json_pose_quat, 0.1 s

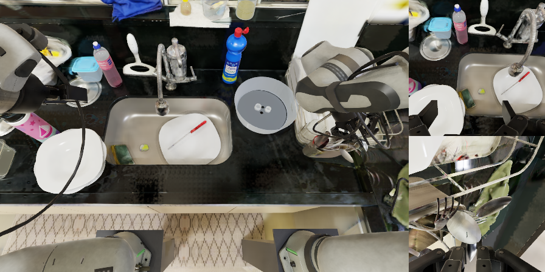R 329 -473 341, -56 -63 -54, 11 -70 71, 14. L 352 363 536, 48 -2 -88, 3 -100 4, 88. Camera 67 56 953, 42 -3 -91, -1 -100 2
{"right": {"position": [0.329, -0.473, 0.341], "rotation": [0.381, 0.876, -0.065, -0.289], "gripper": 0.014}, "left": {"position": [0.352, 0.363, 0.536], "rotation": [0.015, 0.968, 0.019, 0.249], "gripper": 0.088}}

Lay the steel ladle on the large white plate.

{"right": {"position": [0.328, -0.486, 0.365], "gripper": 0.000}}
